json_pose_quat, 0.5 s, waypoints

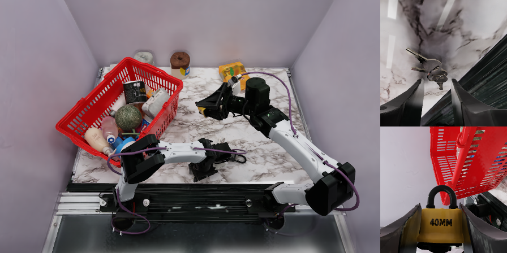R 279 -10 319, 40 89 -24, 1 -27 -96, 47. L 113 8 13, -3 -1 -100, -91 -42 3, 33. Camera -147 38 932, 49 -1 -87, 0 -100 1
{"right": {"position": [0.279, -0.010, 0.319], "rotation": [0.593, -0.780, 0.118, -0.163], "gripper": 0.047}, "left": {"position": [0.113, 0.008, 0.013], "rotation": [0.013, 0.842, -0.539, -0.010], "gripper": 0.033}}

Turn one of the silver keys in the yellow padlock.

{"right": {"rotation": [0.593, -0.780, 0.119, -0.164], "gripper": 0.000}, "left": {"position": [0.112, 0.007, 0.012], "rotation": [0.015, 0.842, -0.539, -0.010], "gripper": 0.015}}
